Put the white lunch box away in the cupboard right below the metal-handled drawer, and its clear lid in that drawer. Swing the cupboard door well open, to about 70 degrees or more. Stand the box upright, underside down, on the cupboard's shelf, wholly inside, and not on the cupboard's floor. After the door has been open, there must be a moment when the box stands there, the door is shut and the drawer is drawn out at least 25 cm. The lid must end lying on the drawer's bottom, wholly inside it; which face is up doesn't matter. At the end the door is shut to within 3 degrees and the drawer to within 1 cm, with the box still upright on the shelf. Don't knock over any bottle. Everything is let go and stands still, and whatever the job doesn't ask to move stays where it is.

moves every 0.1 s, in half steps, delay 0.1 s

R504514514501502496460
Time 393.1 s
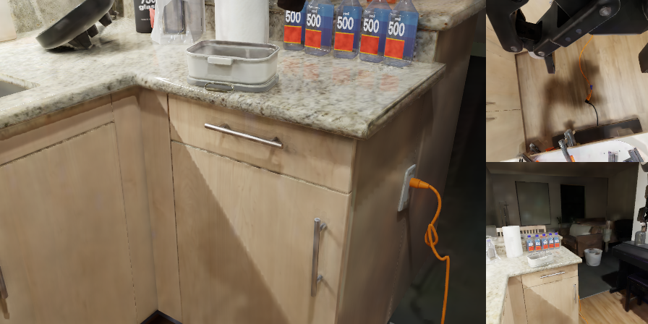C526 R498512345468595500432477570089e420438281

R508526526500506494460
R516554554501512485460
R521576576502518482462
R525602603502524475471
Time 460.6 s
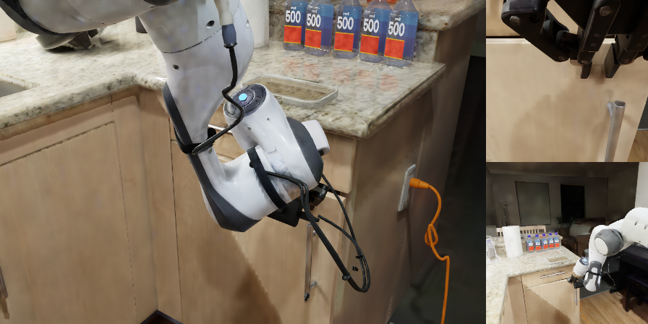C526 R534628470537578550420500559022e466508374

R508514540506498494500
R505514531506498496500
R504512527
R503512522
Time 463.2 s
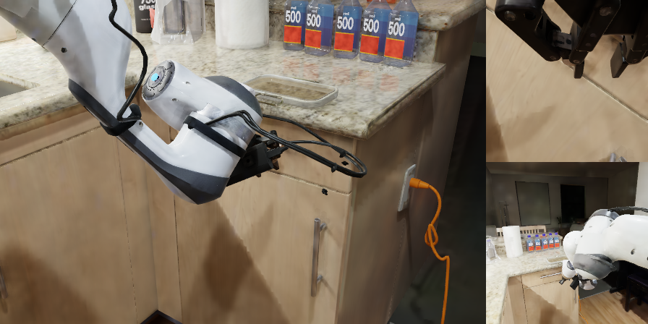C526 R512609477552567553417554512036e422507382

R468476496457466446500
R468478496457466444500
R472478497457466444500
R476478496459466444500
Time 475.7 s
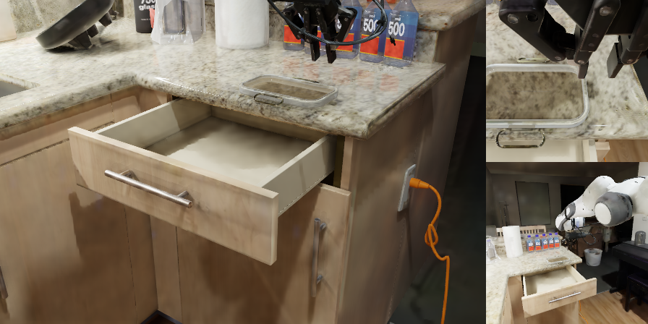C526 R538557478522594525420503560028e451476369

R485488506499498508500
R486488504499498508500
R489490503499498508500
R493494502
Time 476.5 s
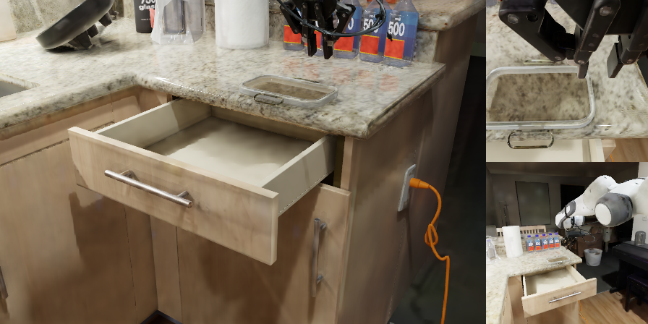C526 R536555479518595525420499560028e452476369

hold
hold
hold
R511514506
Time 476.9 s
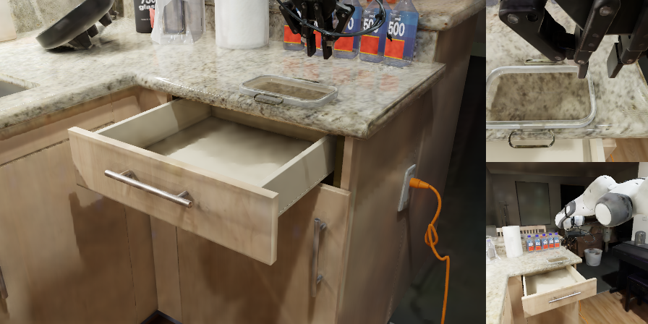C526 R536555479518595525419499559028e453477369

R519528513
R535550526
R547566537
R548570539
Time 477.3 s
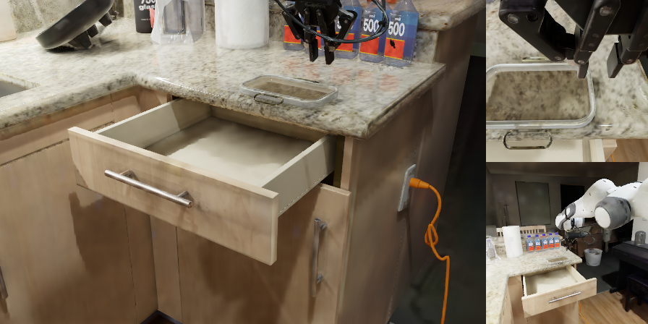C526 R538559480517595525419499559028e455480370

R546568538
R532562532
R519554525
R508544520
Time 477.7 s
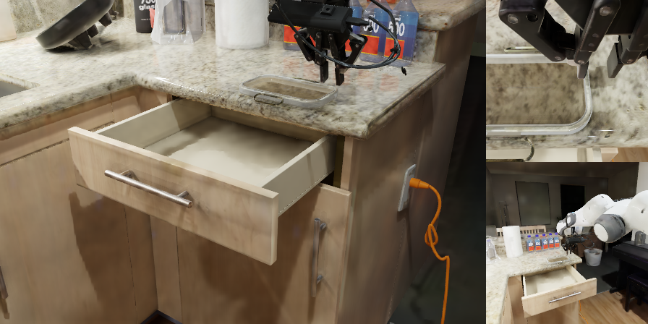C526 R544571483517596524419499559028e461492373

R501534515
R501522511
R503514509
R504510508504502495500
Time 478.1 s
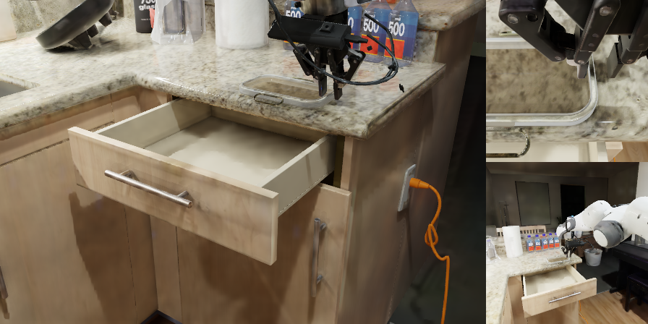C526 R543577483516596523419499558028e462496373

R504510506504502495500
R504510506504502495500
R504510506504502495500
R503510503504502495500
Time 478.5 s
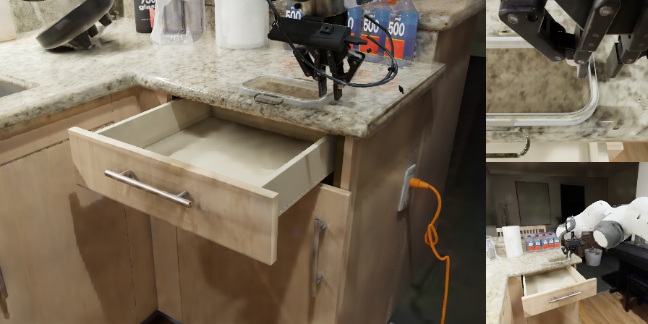C526 R544577484516596523419499558028e462497374

R503510503504502495500
R503510503
R501510503
R500510500
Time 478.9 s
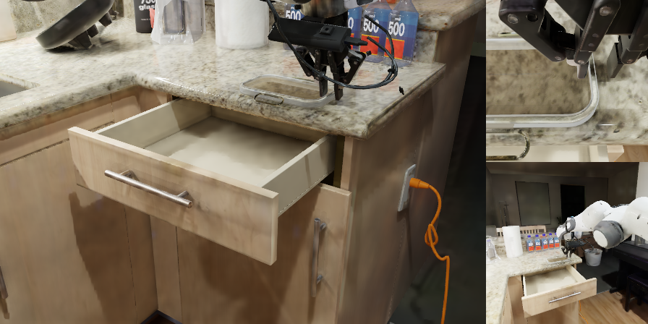C526 R544577484517595525419499559028e462497374

R498510499
R498510499
R497510497
R496510494
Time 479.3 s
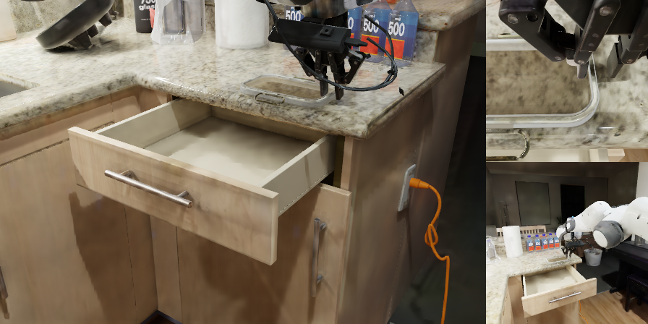C526 R545577485518595526419500559028e461497374

R496510494
R494510492
R494510492
R494510492497502501473
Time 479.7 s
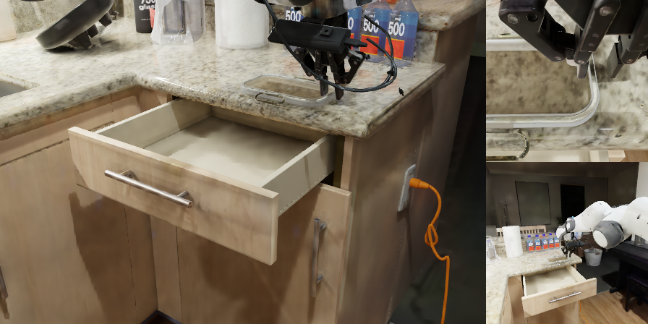C526 R545577485518595526419500559028e461497374

R494510492497502501473
R494510492497502501476
R499510489497502501485
R500510487497502501494
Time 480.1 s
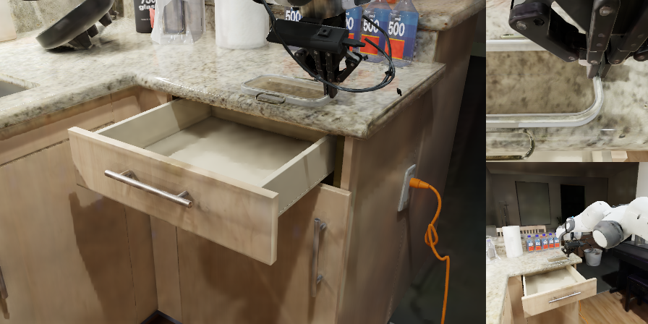C526 R544576486518595526419499559004e461496374

R499510489
R499510489
R499510491
R499510491
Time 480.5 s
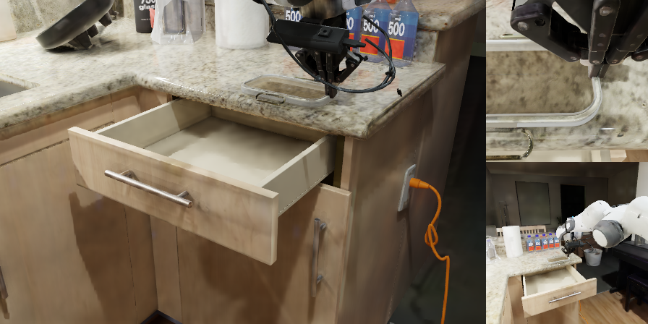C526 R544576485519595526419499559004e461496374

R499510491
R499510491
R499510491
R498494493
R500480494
R497460489
R494442485
R491434482
R489426484
R488434485
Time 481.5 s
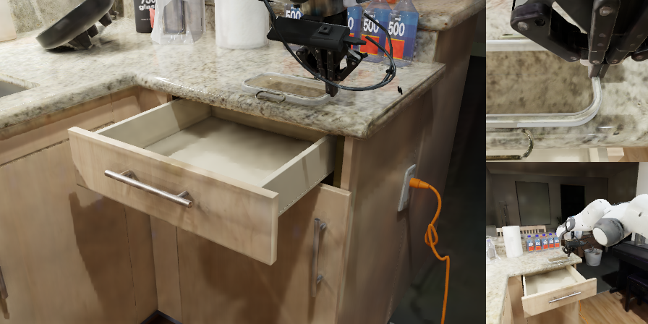C526 R544574484518595526420499560004e460493373

R491446489
R494456492
R498462493
R499464496
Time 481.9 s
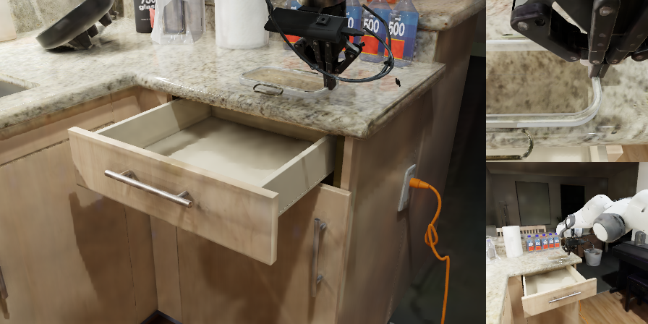C526 R543572483518595526420499560004e459490373

R499462496
R499464497
R499472497
R501486498
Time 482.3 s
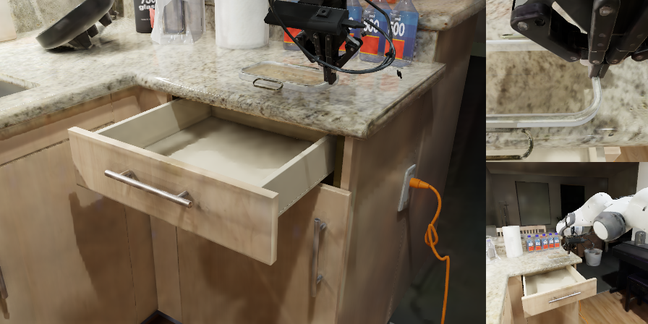C526 R543568483518595526420499560004e458489372

hold
R503508499
R502510501
R501506503
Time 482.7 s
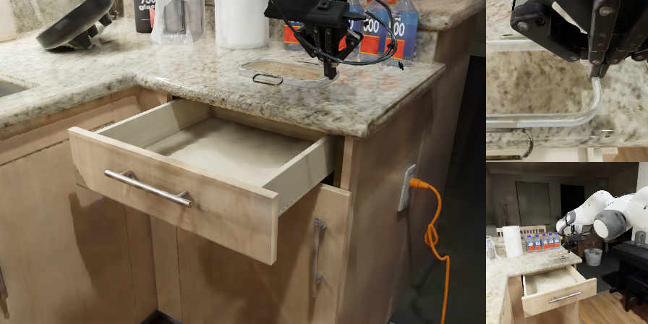C526 R543567482518595525419500559004e458488372

R503504505
R503502505
R503502505
R503502505
R503502505
R503502505
R503502505
R504500506
R504500506
R504498506
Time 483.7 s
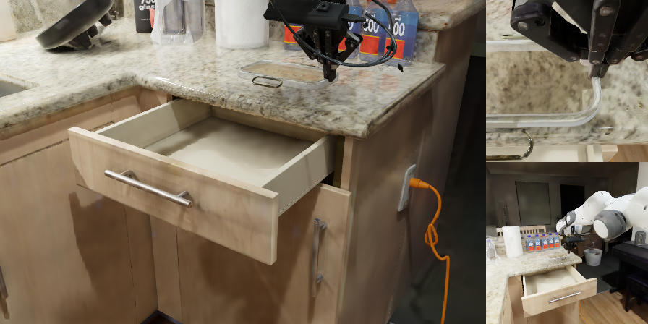C526 R542567482518595525419500559004e458488372

R504498506
R503498503
hold
hold
hold
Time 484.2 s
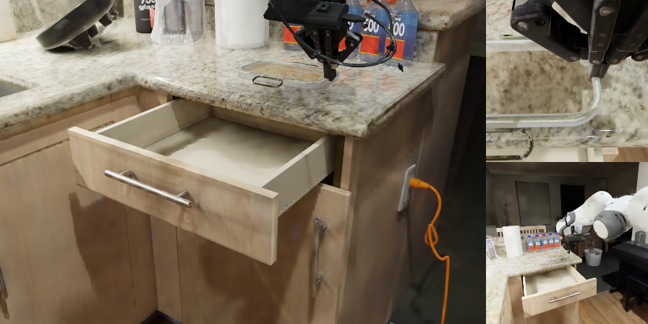C526 R543567483518595525419500559004e458488372

hold
R496500494
R489500490
R469500473
R449502458
R413500431
R387494410
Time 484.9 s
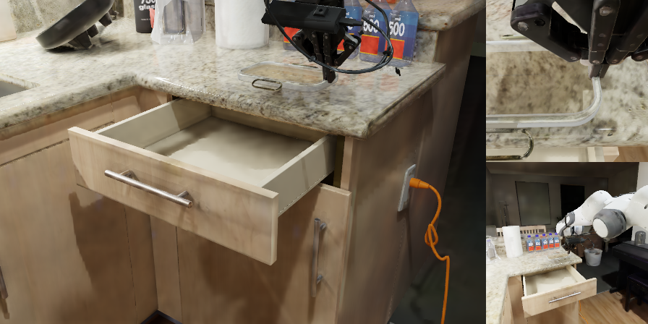C526 R541568482520594526420501560004e454483371

R358490381496498505497
R340488361496498507497
R333518350496498507497
R329548347495498509497
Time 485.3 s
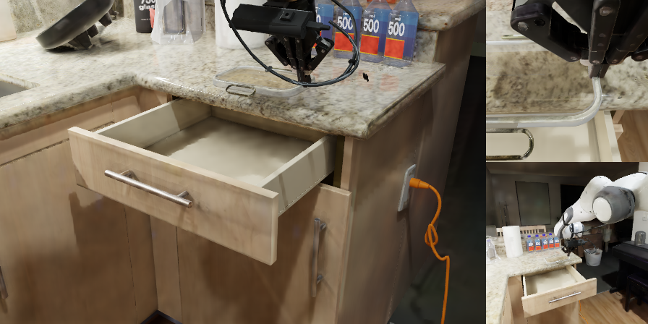C526 R525568472522594526420502560004e443471367

R362600370496498507497
R397638398496498507497
R433652429498500506497
R458652455
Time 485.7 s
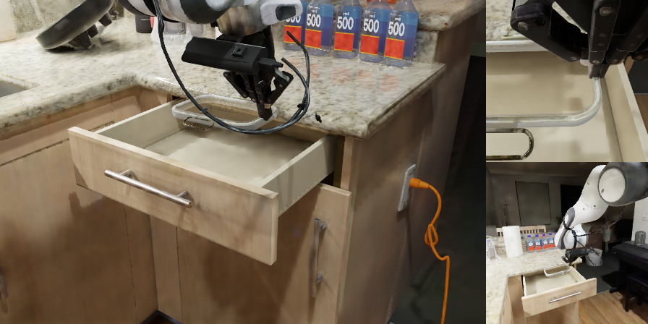C526 R509584459520595525419502559004e437465364

R477630473
R484610484
R489582490e529536520
R490560499e527528515
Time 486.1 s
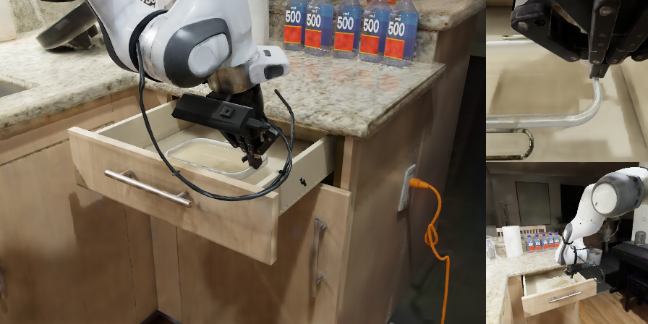C526 R507603456520595524420502559004e439471369

R491542501
R492532499
R490520499
R488512498
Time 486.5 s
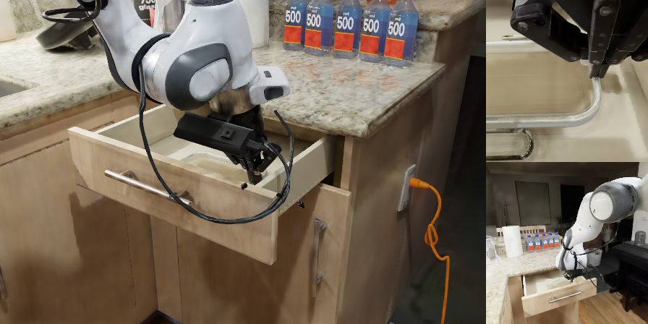C526 R507609456520595524420501560004e441475371

R488506498
R487504496
R489504494
R492502493
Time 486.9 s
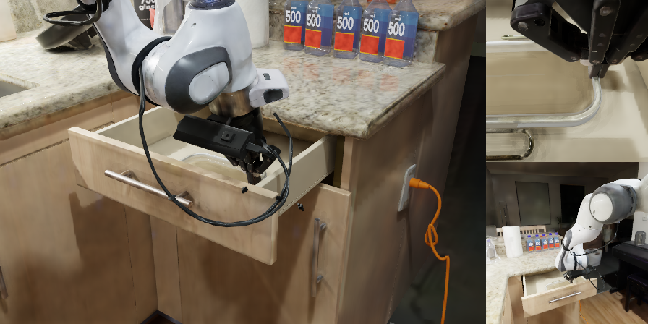C526 R506609457519595525419501559004e442475371

R494502492
R496500492
R496500492
R496498492
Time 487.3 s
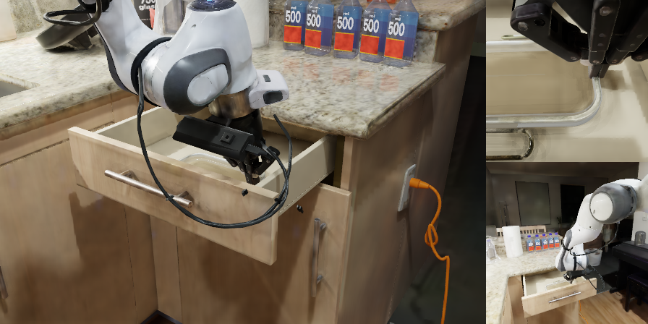C526 R506610456518595525419500559004e442475371

R496498492
R496498492
R497498495
R497496495
R499496497
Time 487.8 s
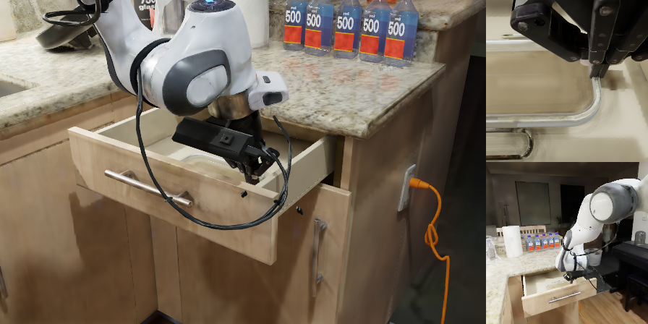C526 R506610456518595525419500559004e442475371

R498496499
R497496501
R499496504
R499496504
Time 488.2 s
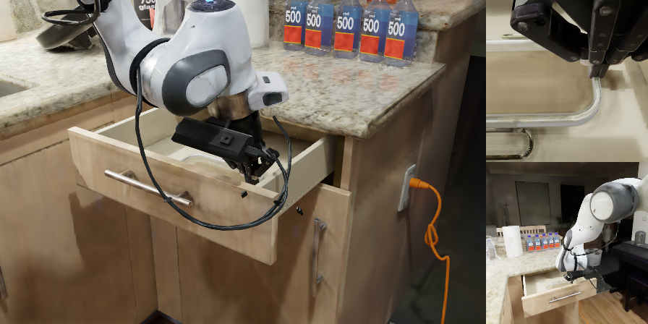C526 R505610455518595525419500559004e442475371

R499496504
R499496504
R499498504
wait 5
R502500501500500500521
R502500501500500500521
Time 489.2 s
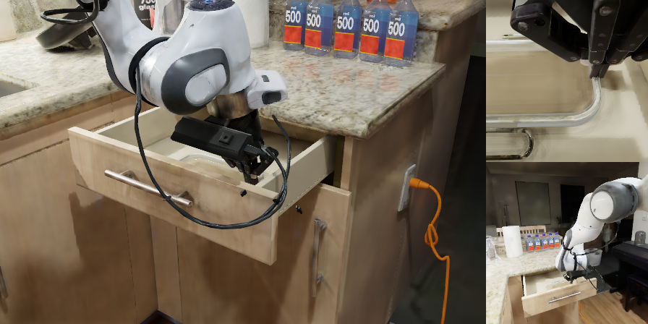C526 R505609456518595525419500559006e442475371

R502500501500500500519
R503502499500500500510
hold
hold
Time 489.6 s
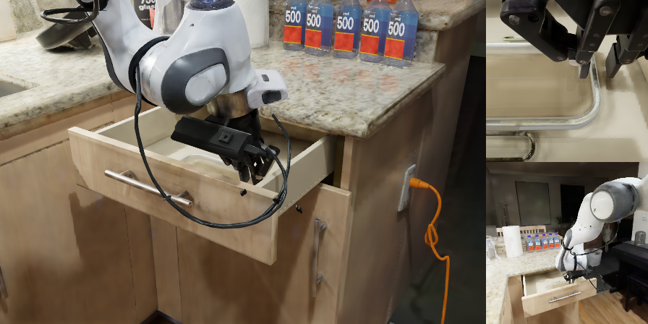C526 R505609456518595525419500559025e442475370

hold
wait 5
R500484500
R500464500
R496432492
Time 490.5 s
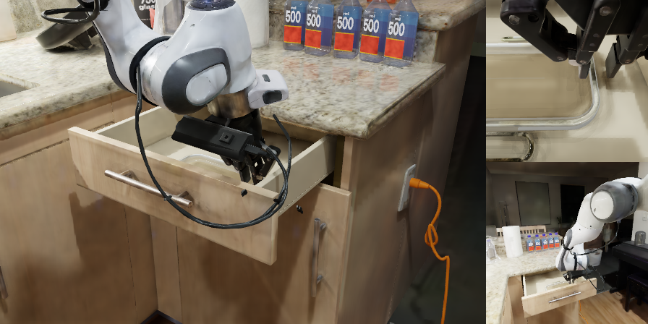C526 R506609456518595526419500559025e441473370

R493404483
R482370460
R471344440
R455356394494500504500
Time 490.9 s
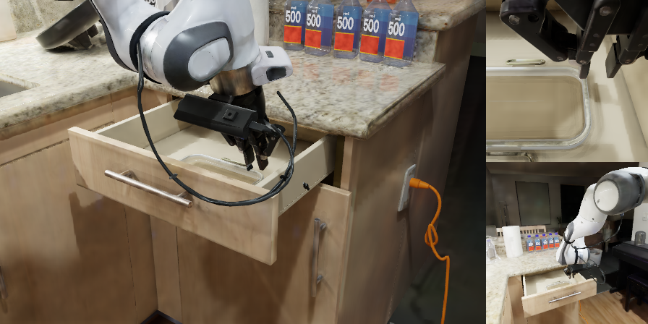C526 R507594455520594527419501558025e439465364

R440380356491502508500
R427428318491502510500
R419466298490502511500
R418500296490502511500
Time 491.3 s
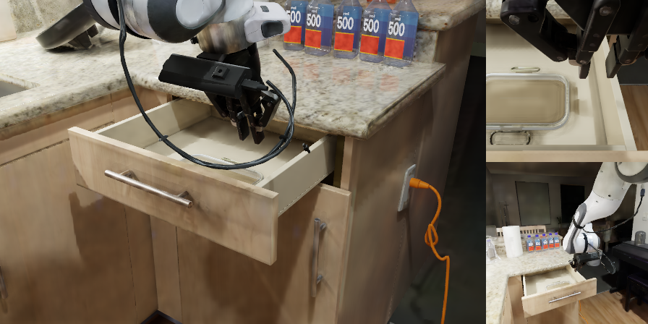C526 R502580435518596523419501558025e435450349

R422518304493502508500
R436548357
R451570406503500503500
R472586457506500500500
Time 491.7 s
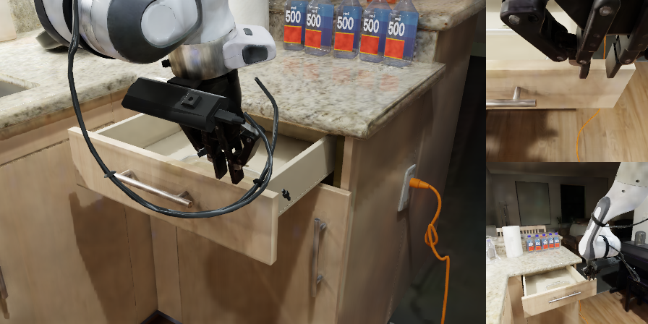C526 R493586410514597519419500559025e436444338

R494596487506500496500
R510598501504500493500
R516600508502500494500
R530582529504500493500
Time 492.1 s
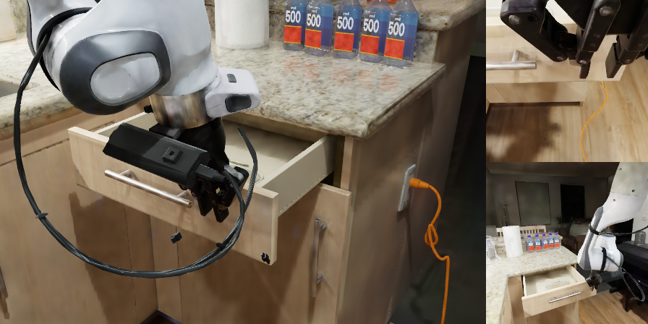C526 R490599407515596522419499559025e442448343

R541560547507500492500
R546538557509502492500
R544522559508502494500
R543512561509502492500
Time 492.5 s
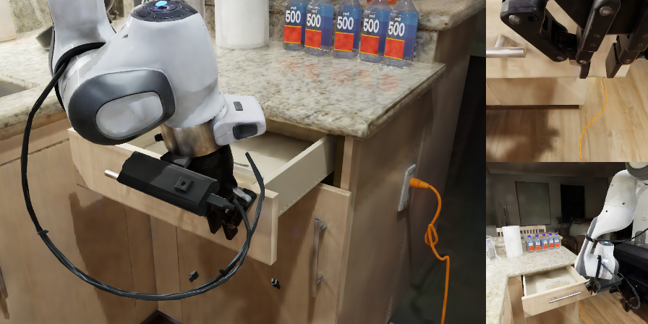C526 R495606412517596524419499559025e450454350

R545508561509500492500
R559506583515500488500
R574508600518500485500
R602508637526502479500
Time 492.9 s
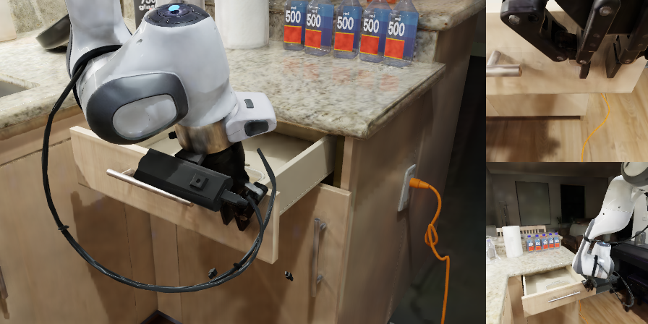C526 R499606418519594528419499559025e453457352

R624506665532500475500
R639506685537500472500
R645504693539502471500
R638504687537502472500e560630560
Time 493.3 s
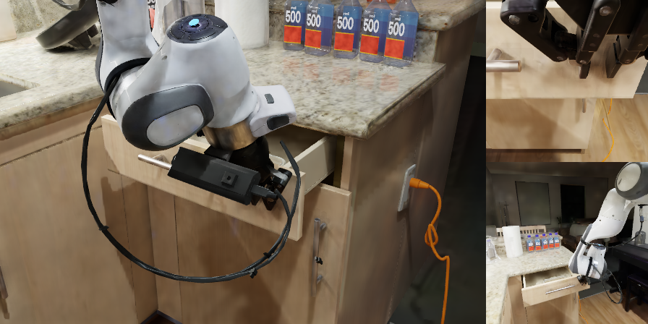C526 R514606438528587541418500558025e463468357

R628504675536504474500e546632559
R609504650531504477500
R593504628528504480500
R574504602520504484500
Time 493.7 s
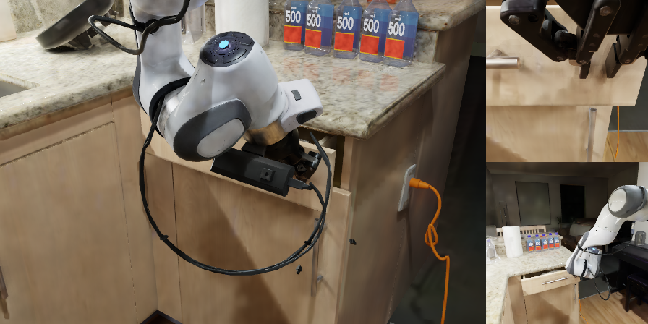C526 R528606458536577552419499558025e470481363

R561504583515502486500
R551504569512502489500
R544502565509502490500
R535502554507500492500
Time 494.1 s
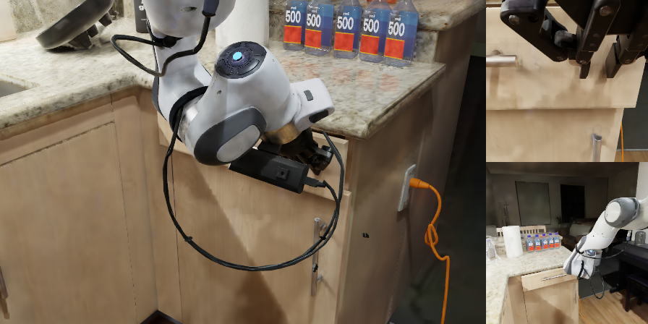C526 R535606466540573556419499559025e471489366

R529504547504500493500
R522504541
R520504536
R515504530
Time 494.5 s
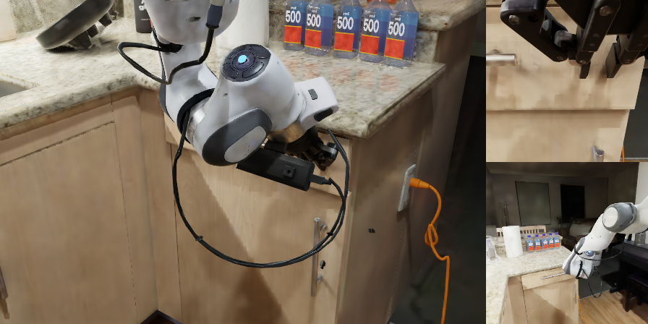C526 R538606470541572556419500559025e471492367

R512504527
R510504522
R508504521
R506504519
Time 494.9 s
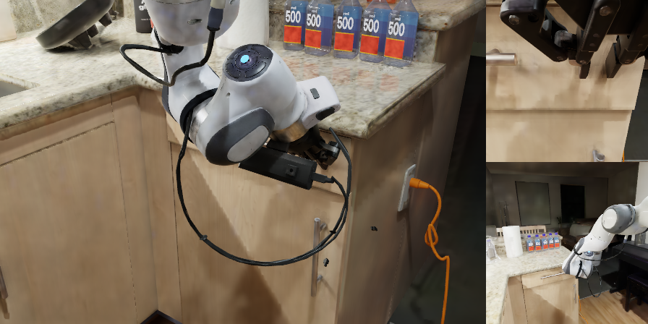C526 R538606471541571557419501558025e470493368

R506504519
R505504516
R504504514
R501504509
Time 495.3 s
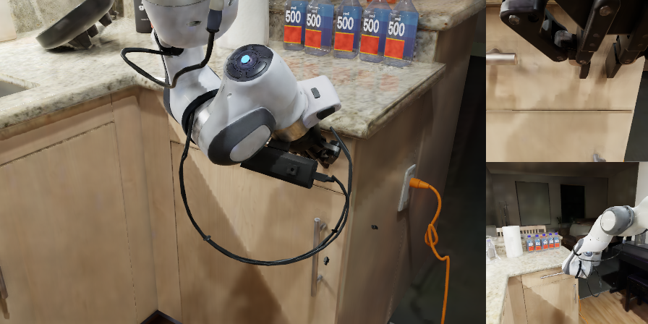C526 R539606472542571557419501559025e470495369

R499502504
hold
hold
hold
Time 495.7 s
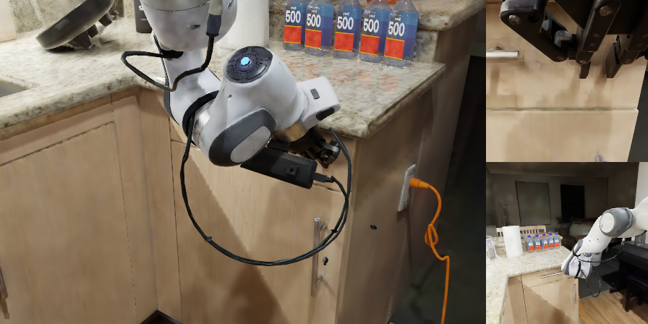C526 R539606473542571557419501559025e469495369

R493490489
R486482479
R471464459
R457444439
R446436427
R442434420
R447444424
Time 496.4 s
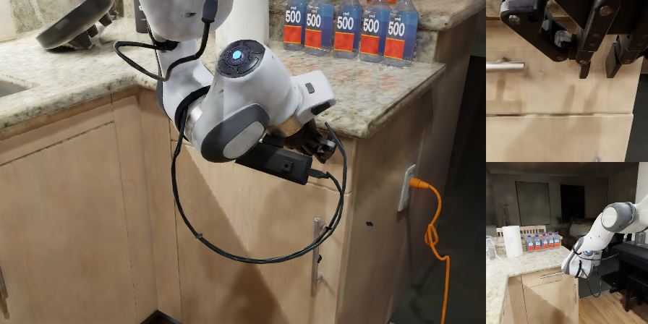C526 R536601469543570557420500560025e469489367

R453454432
R464468444
R470478456
R476484465
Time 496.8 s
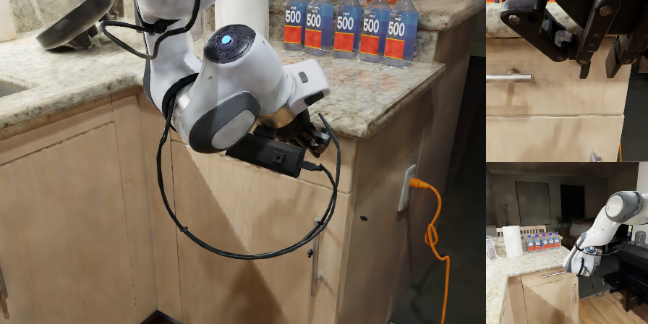C526 R533597465542570557420500560025e469482364

R478486470
R480486472
R482486473
R483490473
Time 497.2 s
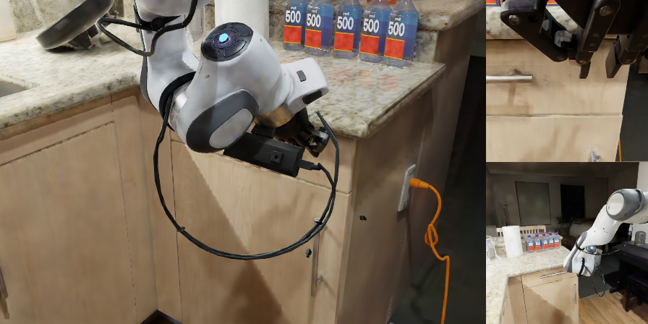C526 R532595464543570558420500559025e469481363

R485500474
R486508479
R490512486
R494510494
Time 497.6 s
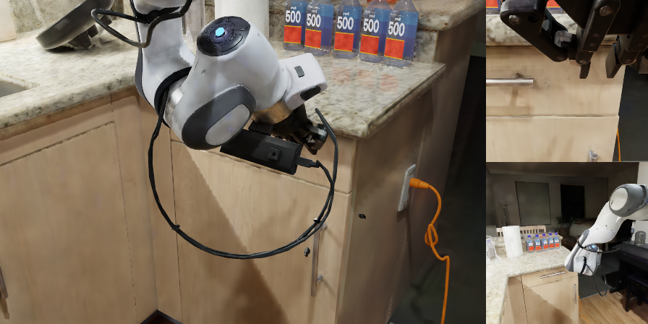C526 R530594461542571557419500559025e469478361

R499508502
R503504505
R504502506
R504502506
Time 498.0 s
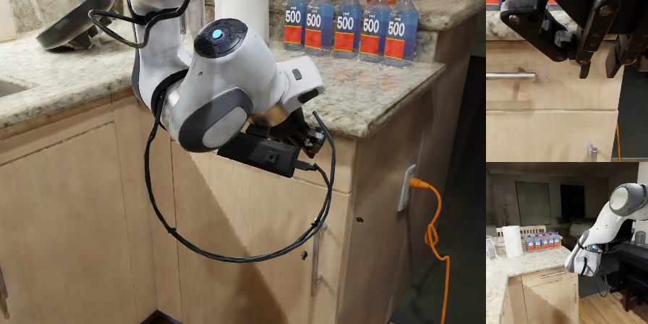C526 R530595460542571557419500559025e469478361

R504502506
R504502506
R504502506
R504502506
R503502505
R503504503
R501506503
R501506503
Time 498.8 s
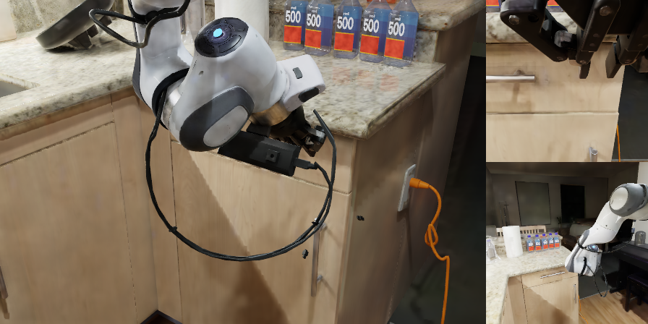C526 R530594461542571557419500559025e469478361

R501504503
hold
hold
hold
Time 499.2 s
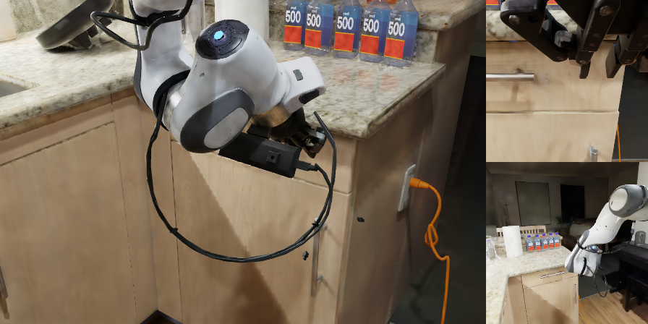C526 R531595461542571557419500559025e470479361

hold
hold
hold
hold
